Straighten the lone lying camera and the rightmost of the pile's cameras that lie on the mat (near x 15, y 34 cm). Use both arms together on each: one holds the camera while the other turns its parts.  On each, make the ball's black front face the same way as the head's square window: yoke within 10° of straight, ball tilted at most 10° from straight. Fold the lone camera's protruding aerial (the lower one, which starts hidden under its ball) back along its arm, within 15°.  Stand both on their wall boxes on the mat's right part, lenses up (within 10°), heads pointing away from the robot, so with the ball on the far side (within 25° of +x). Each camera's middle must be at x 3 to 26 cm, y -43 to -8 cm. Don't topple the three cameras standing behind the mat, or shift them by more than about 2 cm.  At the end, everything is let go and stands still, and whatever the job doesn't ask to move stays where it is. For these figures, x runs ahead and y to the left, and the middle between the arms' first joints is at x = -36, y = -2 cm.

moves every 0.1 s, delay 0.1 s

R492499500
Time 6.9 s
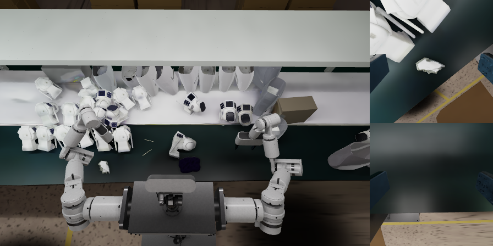C561 R599816380499600500600501499094e627777336 L389793382502600496574495433094e354757348

R486498500501501500500 L497501499
R473498501501502500500 L497501499
R464497502501503501500e488492512
R454496502501502501500e484490515
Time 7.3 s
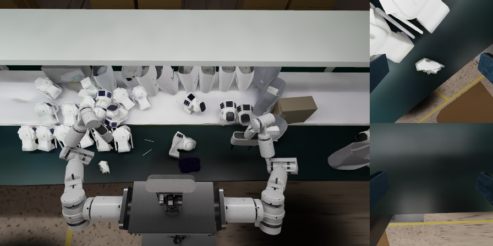C561 R587816380497600501600503495094e621778339 L389793382502600496574495433094e354757348

R448496502501502501500
R443497502502503501493
R442497502502503501493
R442497502502502501494e464490514
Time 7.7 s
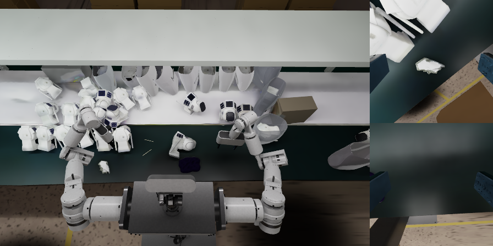C561 R567816381496600503599504491090e609777344 L389793382502600496574496433094e354757348

R442498503502502501500e465487513
R442498503501502500495
R442499502501502500500
R442499502502502501495
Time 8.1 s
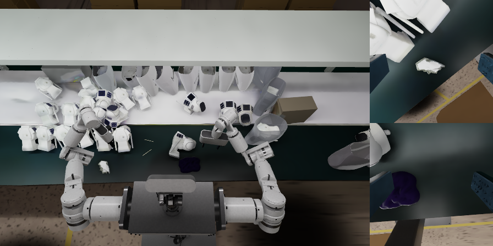C561 R538815382495600505599506487083e589773348 L389793382502600496574496433094e354757348

R442499503502503501500
R441500503502503501500
R441500502502503501500
R443502502502503501500e460481497
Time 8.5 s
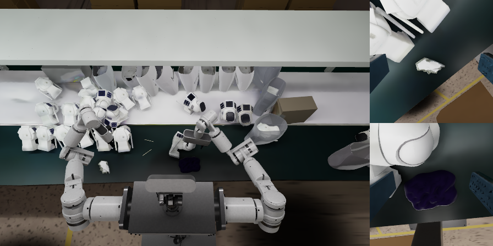C561 R516816383493600507598508482080e572769348 L389793382502600496574496433094e354757348

R443502503502504502500e462479496
R452503503502504502500
R459504502502504501500
R471506502502504501500
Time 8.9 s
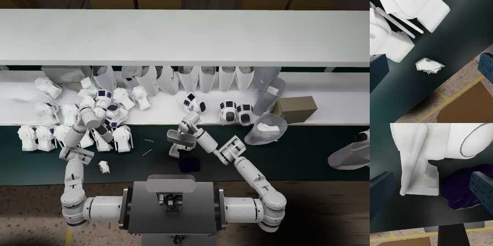C561 R494818384491599510597511477080e557763345 L389793382502600496574496433094e354757348

R482507502502504502500
R494504502
Re502496503
Re503495504
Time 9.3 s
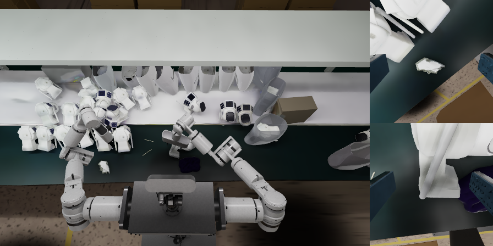C561 R487820385490599512595513473080e551761343 L389793382502600496574496433094e354757348

R502499502
R502500501
hold
hold
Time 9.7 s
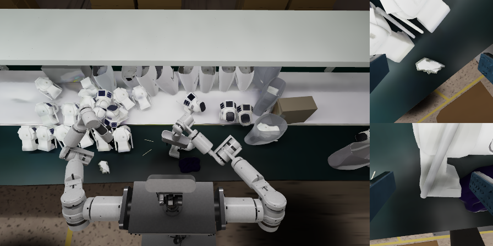C561 R487820385490599512595513473080e552760344 L389793382502600496574496433094e354757348

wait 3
R500506502
R500513504501500499500
R499522504
R498528504
R498527503
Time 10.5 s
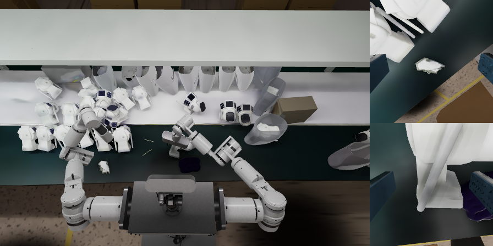C561 R487828387491599513595512472080e552762343 L389793382502600496574496433094e354757348

R498523503e500500500
R498518502e500498501
R499514502
R499511502
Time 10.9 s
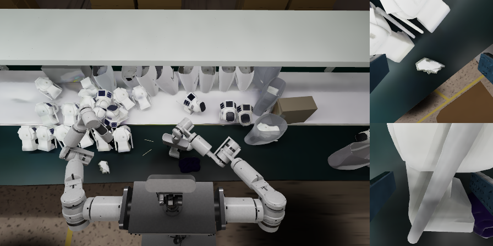C561 R487836388491599513595512472080e552763342 L389793382502600496574496433094e354757348

R499510502
R500505501500500500460
R500501500500500500460
R500500500500500500460
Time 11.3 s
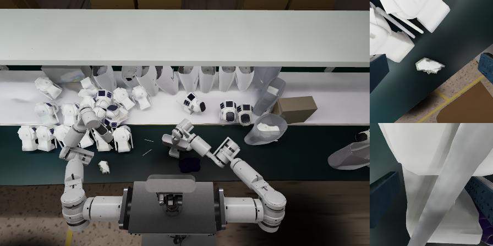C561 R486839388491599513595512472056e551763342 L389793382502600496574496433094e354757348

R500500500500500500467
R500500500500500500480
R500500500500500500482
R500500500500500500482
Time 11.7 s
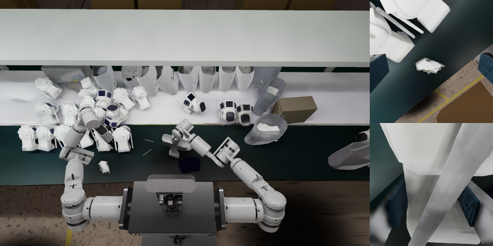C561 R486839388491599513595512472042e552763342 L389793382502600496574496433094e353756348

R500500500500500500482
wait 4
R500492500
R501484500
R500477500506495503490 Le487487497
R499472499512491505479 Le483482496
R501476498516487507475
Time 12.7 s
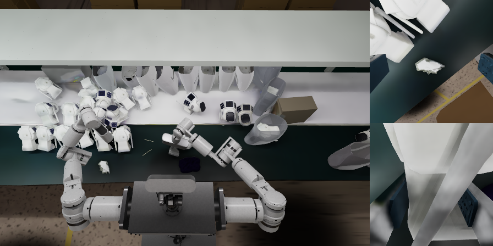C561 R485829388486597522596519481038e558766343 L389793382502600496574496433094e351754348

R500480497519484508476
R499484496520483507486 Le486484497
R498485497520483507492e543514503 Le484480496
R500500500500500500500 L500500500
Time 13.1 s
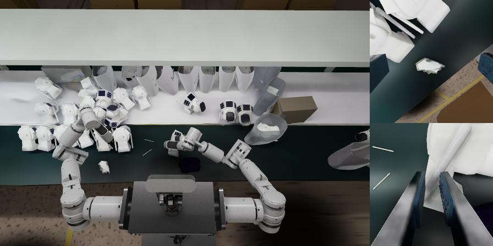C561 R484821387467584543594531512012e571774344 L389793382502600496574496433094e348751347

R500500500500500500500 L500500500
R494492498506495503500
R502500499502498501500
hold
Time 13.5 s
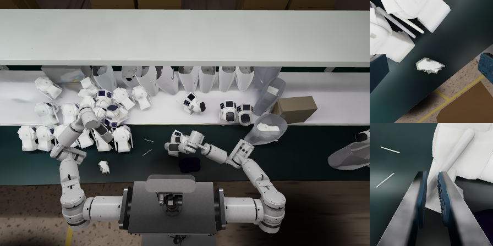C561 R484821387467584543594531512011e575775344 L389793382502600496574496433094e347750347

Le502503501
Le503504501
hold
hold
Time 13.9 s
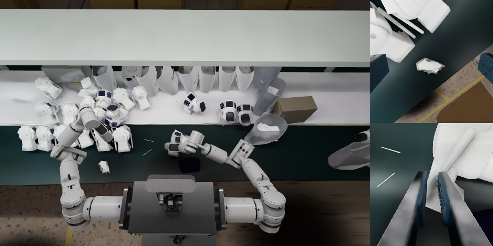C561 R484821387467584543594531512011e575775344 L389793382502600496574496433094e348750347

hold
hold
R500497500498503499510
R500494500497506498510
R501491500494509498540
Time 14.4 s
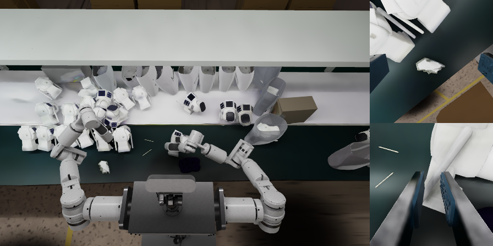C561 R485820387470586542595530507021e572773345 L389793382502600496574496433094e348750347

R502489501491512497540
R502490501487513496540
R503493500484512496533
R502500499484507496520
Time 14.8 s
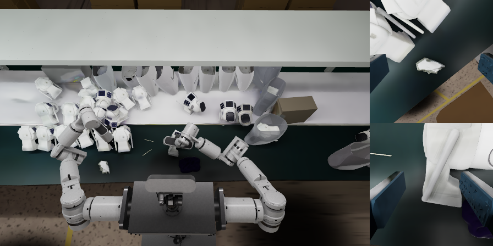C561 R486817387482594529596524484071e563766346 L389793382502600496574496433094e348750347

R500506499486502496506e483474505
R499507500490500497500e489479504
R499505501493499498500
R499503500496499499500
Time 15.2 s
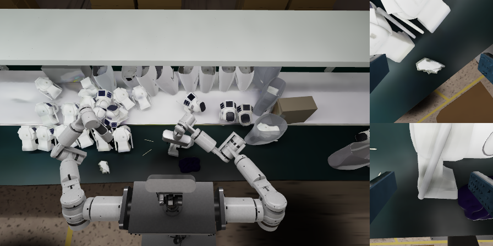C561 R487819387486598515597517480078e557758347 L389793382502600496574496433094e348750347

hold
hold
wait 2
R498507502
R497514503501500499500
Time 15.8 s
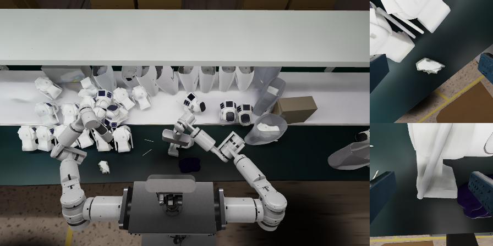C561 R486821388486598513597516480078e555757347 L389793382502600496574496433094e348750347

R496522503
R495529504
R496528504
R497524503
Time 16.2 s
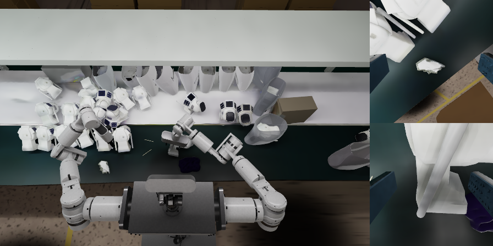C561 R484831390487598514597516480078e553759345 L389793382502600496574496433094e348750347

R497519502
R498515502
R498512501
R499511501
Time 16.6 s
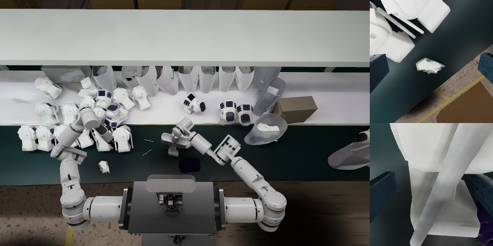C561 R483838390487598514597515480078e551760344 L389793382502600496574496433094e348750347

R499506501500499500460
R500501500500499500460
R500500500500500500460
R500500500500500500469
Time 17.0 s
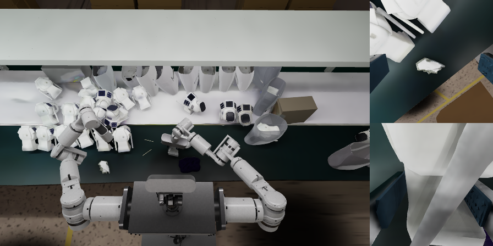C561 R483839391487598514597515481044e551760343 L389793382502600496574496433094e348750347

R500500500501500500480
R500500500500500500480
R500500500500500500480
hold
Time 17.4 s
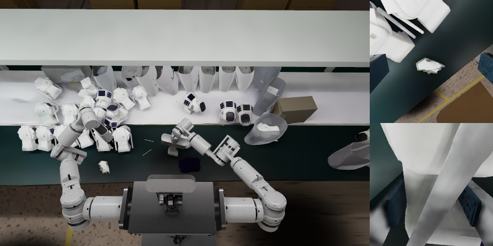C561 R483839390487598514597515481043e551760343 L389793382502600496574496433094e348750347

hold
hold
hold
R501492500 L500500500500500500460
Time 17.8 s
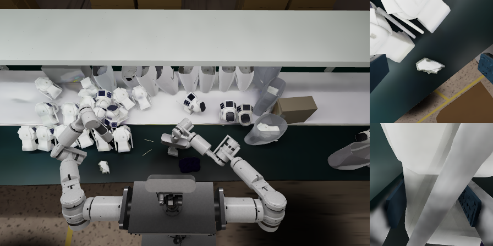C561 R483839390487598514597515481043e552760343 L389793382502600496574496433094e348750347

R501484500 L500500500500500500460
R500477499505496503490 L500500500500500500468
R500473499511492505479 L500500500500500500482e492490498
R502476498516488507475 L500500500500500500494e491488497
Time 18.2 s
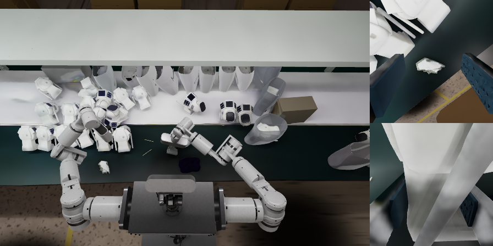C561 R482830390482596521597521489040e558764345 L389793382502600496574495433056e347749347

R500478498519485508475
R500483497519484508471
R499484497519484508471
R499486497520484508470
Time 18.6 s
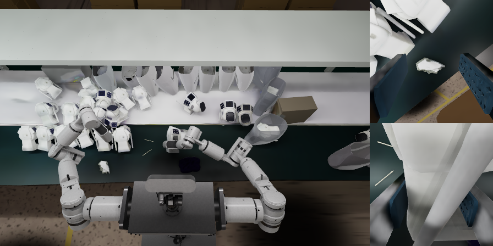C561 R481822388463584540593532519040e576773345 L389793382502600496574496433053e346747346

R498488496520483508490
R497489495520482507490 Le495493498
R497490495520482507490 Le495493498
R497490495519482508490 L508497502499498497500
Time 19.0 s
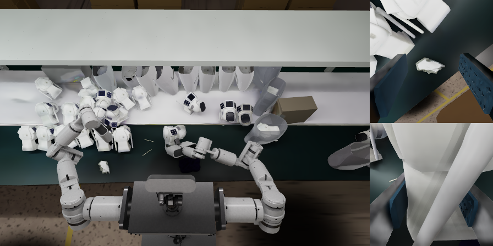C561 R480817387445567550582532548040e591778344 L389793382502600496574496433053e345746346

R497491494519482507490 L517495503498497494500
R496492493519481507490 L530492506497494489500
R497493494518481507490 L540489508496492484500
R496493493518481507490 L550485510495490480500
